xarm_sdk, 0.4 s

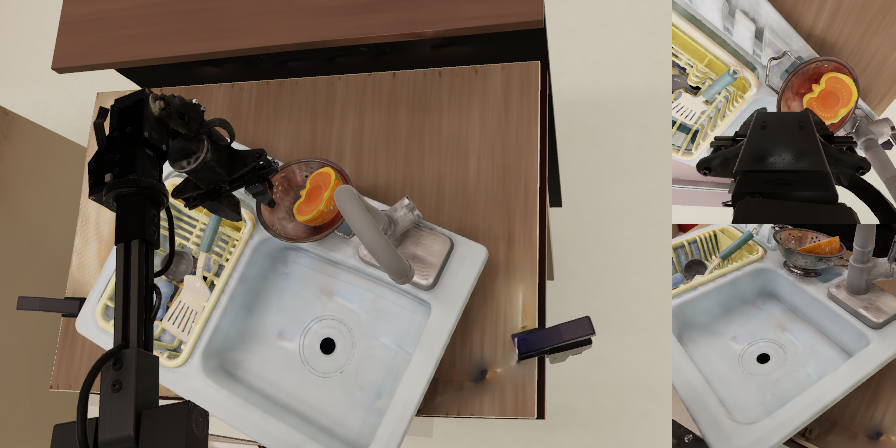R 331 41 157, -18 -15 -97, 30 -95 9, 29. Camera 138 -258 779, 24 31 -92, 4 -95 -31
arm.set_servo_cartesian([330.6, 41.1, 156.8, 174.6, 12.3, 16.5])
arm.set_gripper_position(480)

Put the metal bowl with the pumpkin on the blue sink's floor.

arm.set_servo_cartesian([328.0, 40.2, 134.2, 174.8, 12.2, 16.6])
arm.set_gripper_position(498)
